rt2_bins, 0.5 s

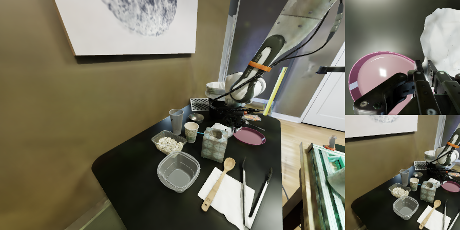R 414 -141 71, -21 0 -98, 98 -1 -21, 9. Camera 283 536 499, 63 -63 -46, -72 -69 -3

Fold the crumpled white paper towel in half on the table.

0 129 128 128 128 128 128 255
